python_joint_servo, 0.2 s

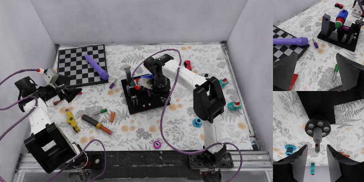R joints 36 118 100 -74 0 -53, 317 -113 102, -2 -2 -100, 100 -1 -2, 38. L joints 36 72 50 -27 83 48, 300 322 236, 65 -75 -9, -75 -66 1, 80. Camera -181 24 963, 51 2 -86, 0 -100 -2
right.servo_j([0.622, 2.057, 1.754, -1.291, -0.002, -0.930])
right.gripper.move(0.038)
left.servo_j([0.636, 1.261, 0.880, -0.469, 1.450, 0.831])
left.gripper.move(0.080)

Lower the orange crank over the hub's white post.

right.servo_j([0.623, 2.032, 1.757, -1.295, -0.004, -0.929])
